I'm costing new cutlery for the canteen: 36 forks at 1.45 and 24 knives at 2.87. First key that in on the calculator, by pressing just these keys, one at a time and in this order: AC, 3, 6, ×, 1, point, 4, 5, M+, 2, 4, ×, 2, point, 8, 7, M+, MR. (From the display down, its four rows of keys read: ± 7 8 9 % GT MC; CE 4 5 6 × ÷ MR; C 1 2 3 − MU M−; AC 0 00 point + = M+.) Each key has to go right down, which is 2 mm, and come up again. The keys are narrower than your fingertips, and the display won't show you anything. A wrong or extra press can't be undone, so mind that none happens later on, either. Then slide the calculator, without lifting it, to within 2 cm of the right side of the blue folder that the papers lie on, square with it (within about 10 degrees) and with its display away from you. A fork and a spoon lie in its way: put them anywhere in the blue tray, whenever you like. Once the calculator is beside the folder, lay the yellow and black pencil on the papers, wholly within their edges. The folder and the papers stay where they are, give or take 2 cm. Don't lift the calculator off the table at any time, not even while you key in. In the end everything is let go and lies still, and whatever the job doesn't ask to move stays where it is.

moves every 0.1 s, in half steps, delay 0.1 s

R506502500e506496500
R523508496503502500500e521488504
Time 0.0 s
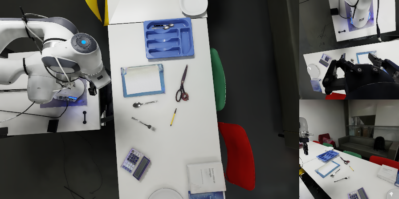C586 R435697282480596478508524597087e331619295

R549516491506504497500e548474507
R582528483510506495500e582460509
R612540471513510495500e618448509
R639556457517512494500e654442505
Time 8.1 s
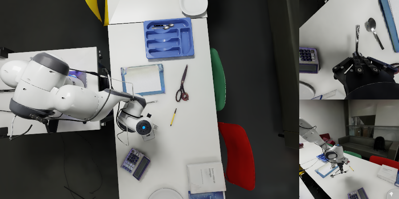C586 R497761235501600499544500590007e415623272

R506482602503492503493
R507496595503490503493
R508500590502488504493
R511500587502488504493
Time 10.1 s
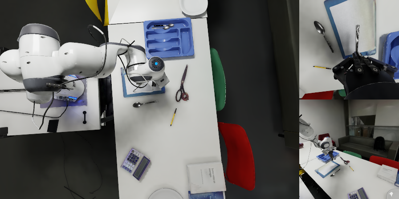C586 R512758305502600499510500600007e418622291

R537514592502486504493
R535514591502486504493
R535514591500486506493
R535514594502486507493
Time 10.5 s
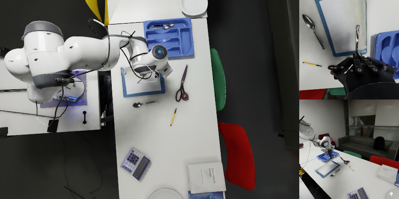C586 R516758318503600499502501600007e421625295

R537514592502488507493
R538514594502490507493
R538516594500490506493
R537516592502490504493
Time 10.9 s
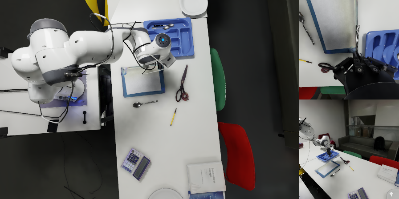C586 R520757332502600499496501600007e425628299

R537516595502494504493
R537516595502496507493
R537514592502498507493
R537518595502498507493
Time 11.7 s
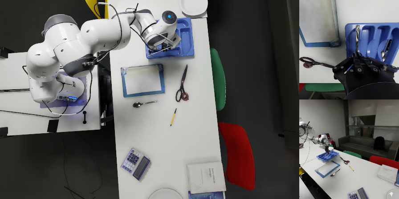C586 R527758359502600500492500600007e433639309

R537554584
R532574568
R529592554
R525590537
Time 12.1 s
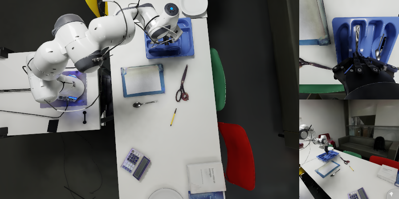C586 R530764371501600500492500600007e437647314

R522592521
R520588511
R517574505
R517562505
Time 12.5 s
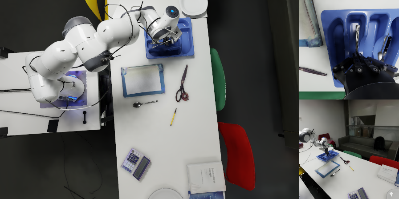C586 R530776373500600500492500600007e441655317

R516548504
R516538504
R513528504501502499514
R511522502501502499513
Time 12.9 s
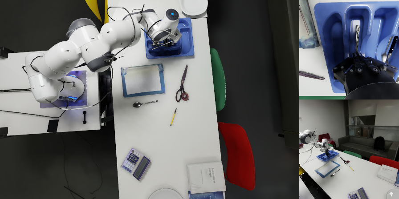C586 R531780373500600500492500600007e442658317

R510520501500502500513
R508520500
R508520500
R508520500
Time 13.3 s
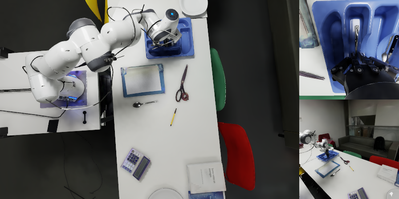C586 R532780373500600500492500600020e442659318

R507518501
R504514501
R501506501
hold
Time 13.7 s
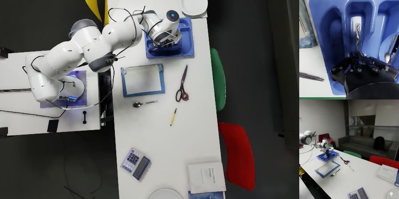C586 R533782373500600500493500600020e443661318

R497498503
R486476498
R476454491
R474422489
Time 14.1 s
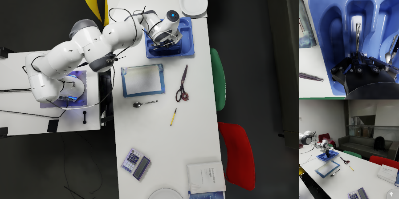C586 R533782373501600500493500600020e442660318

R473394488
R471376487500500503524
R468370487502500504524
R466406487503500506521
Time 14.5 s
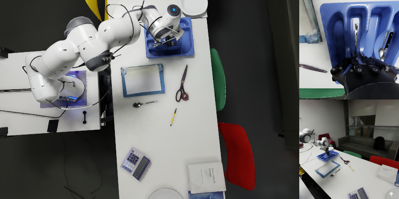C586 R534768374503600499492501600032e440655317

R463442487502500507511
R463476484502500507500
R466492487503500508500
R468496487504500507500
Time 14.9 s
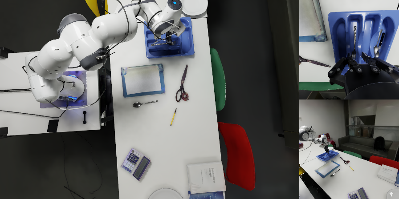C586 R533762373502600498492502600044e438650316

R473492488504500507500
R477490489
R480492492
R484496496
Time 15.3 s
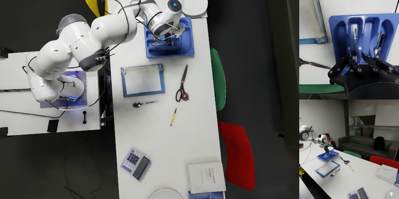C586 R531761372500600500494500600044e437648315

R490500499
R497502500
R501504501
R504504501
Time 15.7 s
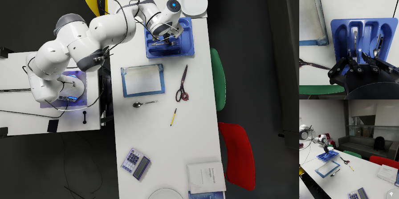C586 R529760372499600500492500600044e437647314

R507502501
R507502501
R507502501
R506502503
R506502503
R506502503
R506502503
R506502503
R506502503
R506502503
R504502501
R504502501
R503504503
R501504501
R501504501
hold
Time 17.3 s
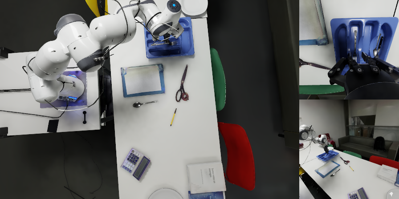C586 R530761372499600500493500600044e437647314

hold
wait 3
R500500489e497494497
R503504456499496499500e495486485
R505510404499494499500e493474466
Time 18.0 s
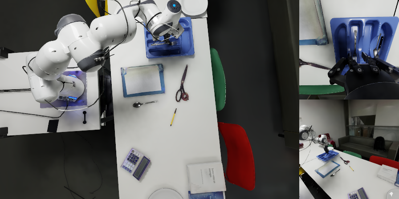C586 R530761371499600500492500600044e437647313

R502516343500492500500e488458445
R490520282500490503500e479438423
R469516235500488503500e463422408
R460502300499492501500e462428429
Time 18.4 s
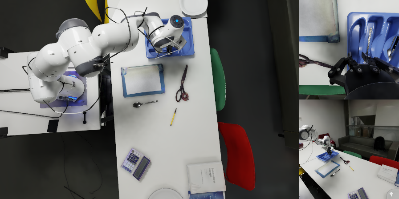C586 R535766345499600500487500599044e437644307

R434498290500492500500e450420428
R407498278500490500500e436414428
R376500244500490500500e423406422
R391494304e432422438
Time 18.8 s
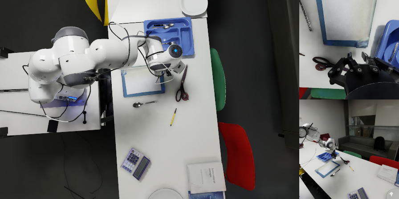C586 R529769311499600500483500599044e434637295

R372492306e425424440
R357490322501496499500e419426449
R342492321e414426452
R338490334e414432457
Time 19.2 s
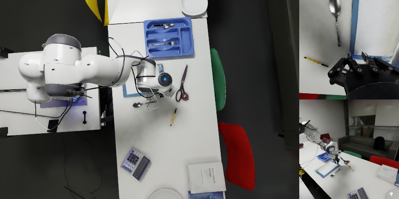C586 R514771279499600500481500598044e427630286

R355486372e421440467
R387484424e434452482
R427482473e449464496
R456482503
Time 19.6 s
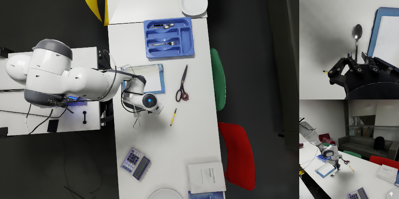C586 R498772260498600500482500598044e420625281

R474482514
R481484512
R483486509
R489490506
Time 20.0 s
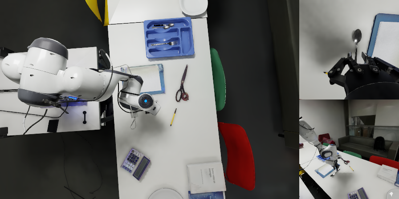C586 R496770261499600500481500598044e418623281

R494496503
hold
hold
R503504497
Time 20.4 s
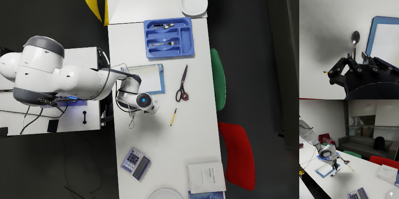C586 R494769262499600500481500598044e416622281

R503504497
R503504497
R503504497
R503504497
R503504497
R504504498
R504504498
R504504501
R503504500
R504502498
R504502498
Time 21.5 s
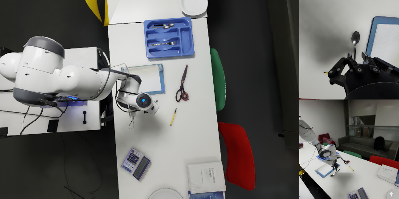C586 R494770262499600500481500598044e416622281

R504500498
hold
hold
hold
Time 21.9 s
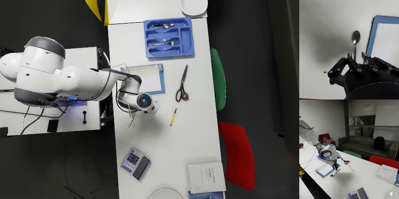C586 R495770262500600500481500598044e417622281

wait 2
R499520501
R497540500
R499554501
R500558500500502500500
R501554501
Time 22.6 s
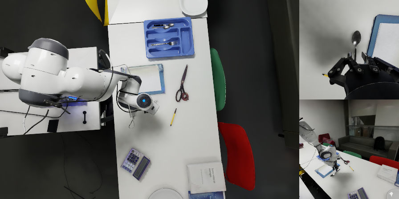C586 R494775262499600500481500598044e420624280

R504542501
R506532500
R506526500
R506518500
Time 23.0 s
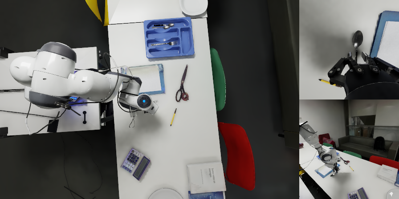C586 R494781262499600500481499598044e424628279

R504516501
R504516501
R500508503
R497500503
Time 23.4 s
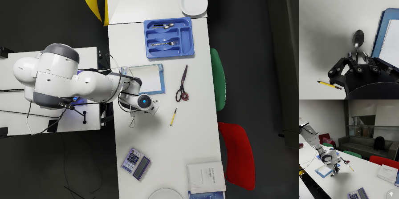C586 R494784262499600500481499598044e425629279

R497498503500502497460
R497496503500502497460
R497496503500502497460
R494496503500502500470
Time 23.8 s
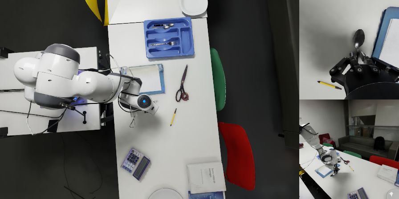C586 R495783262500600500481500598021e425629279

R493498504500502500480
R492498503500502500490
R492498503500502500493
R492498503500502500493
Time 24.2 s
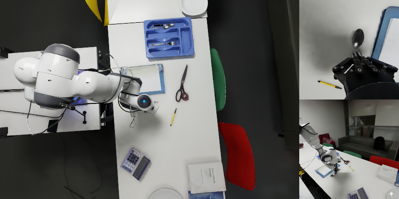C586 R495783262500600500481500598007e425629279

R492498503500502500493
R492498503
R492498503
R494498503
R496498502
hold
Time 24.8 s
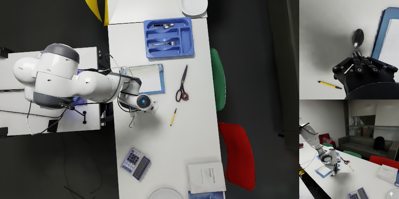C586 R494783262500600500482500598007e425629279

hold
hold
hold
hold
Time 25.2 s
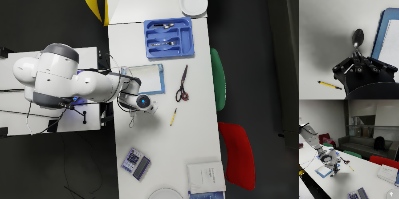C586 R494783262500600500482500598007e424628279

R501468501
R501438501
R505400515
R508372527
R515372560
R518384589
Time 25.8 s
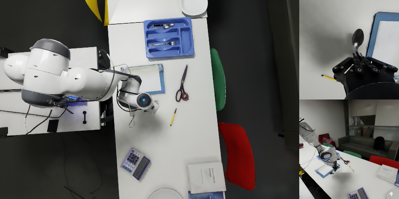C586 R496770265500600501483499598007e417623282

R520420604
R520452604
R520476590499502501493
R522490581
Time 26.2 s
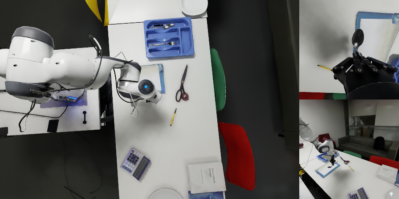C586 R499760282501600502483499598007e411618288

R528494578
R532494577496502502493
R539496581
R542498584496502502493
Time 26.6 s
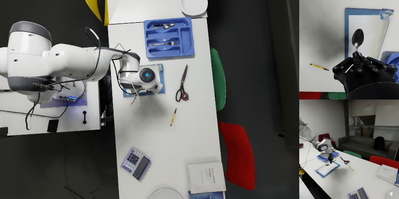C586 R500759295501600502485498599007e411618291

R544502582
R546506582497502503493
R548508583
R548508581494502503493
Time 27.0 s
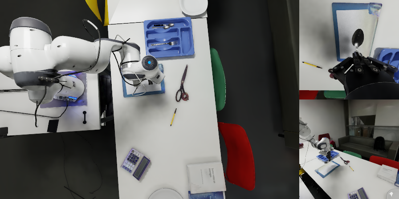C586 R504758309501600502486498599007e413619295

R549508582494502503493
R549508585494502503493
R548508583496502502493
R549508585
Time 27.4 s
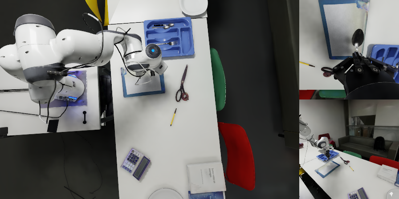C586 R507758322501600502488498599007e416622299

R549510585496502502493
R551510583494504503493
R551510586494504503493
R552510588
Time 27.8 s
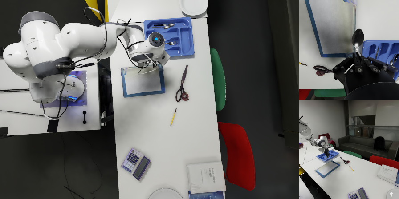C586 R511758336500600502490498600007e420625303

R551512586
R551512586
R551514586496502502493
R552514585
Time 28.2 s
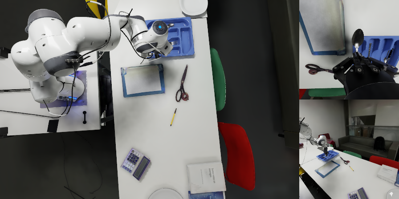C586 R515758349500600502491498600007e423629308

R551514586
R552514588494502500493
R551514586494500500493
R551516589494500500493
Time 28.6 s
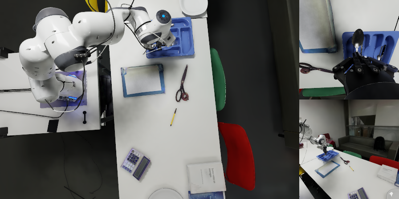C586 R519758363500600503493497600007e427634313

R552518590494500500493
R552520588494500500493
R552532585493500499493
R551544583493498499493
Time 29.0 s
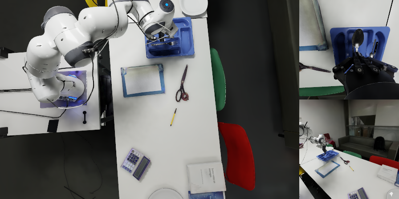C586 R522758376500600503493497600007e431641319

R551554578493498499493
R546574565493498499493
R543590551493500499493
R539590534493500499493
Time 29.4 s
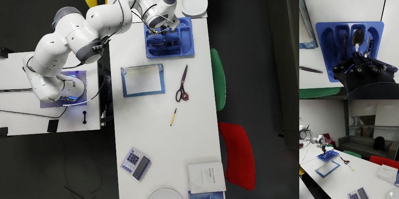C586 R525765388499600503493497600007e435651324

R535590519493500499493
R531586505491500497493
R528572499491498497493
R527558498493498496493
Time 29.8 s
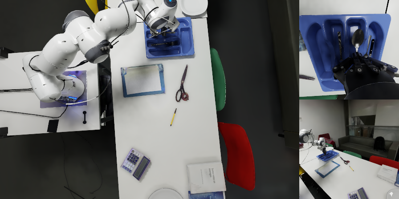C586 R526776390498600503493497600007e438660327

R525544499494498495493
R524536498494498495493
R524526498493498493514
R524522498493498493513
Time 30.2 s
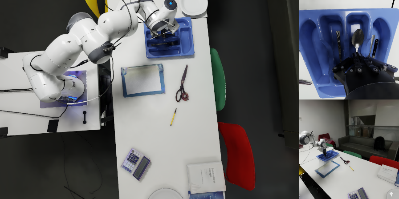C586 R527780390497600503494497600007e439664328

R521518498493498493513
R520516497493498493500
R520518494494498495500
R520518494494498495500
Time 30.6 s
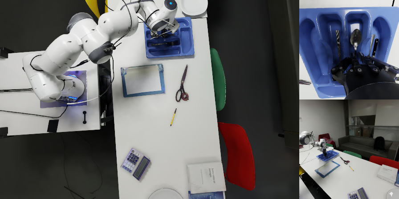C586 R527780390498600502493497600020e440665328

R517516497494498495500
R513512498
R507506501
hold
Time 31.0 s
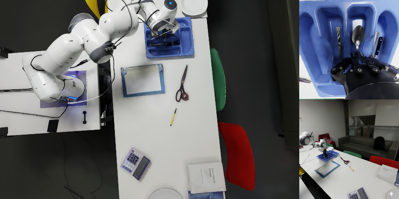C586 R529783390500600500493500600020e440667329

hold
R488476492
R477456487
R475424485
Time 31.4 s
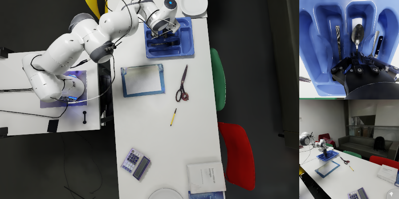C586 R530782390501600500493500600020e439666329

R474396484
R473378482500500503480
R468372481499500507480
R465406478499500507483
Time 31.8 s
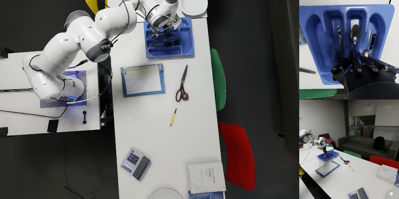C586 R532768391503600500492500600007e437660328

R464444480499500507493
R463478481500500508500
R463496481500500508500
R467498483500500508500
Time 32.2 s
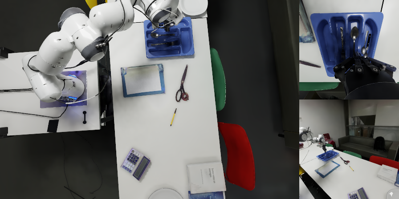C586 R531762390503600499492501600000e436655327

R470492485502502507500
R473490488502502507500
R476492494502500507500
R480498498
